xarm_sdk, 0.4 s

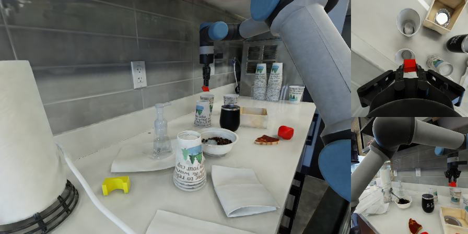R 744 -189 189, 0 0 -100, -78 63 0, 32. Camera 74 542 316, 76 -57 -31, -61 -79 -4
arm.set_servo_cartesian([743.6, -189.0, 189.3, 180.0, -0.2, -128.8])
arm.set_gripper_position(319)

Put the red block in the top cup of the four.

arm.set_servo_cartesian([752.0, -204.8, 172.0, 180.1, -0.2, -125.1])
arm.set_gripper_position(172)
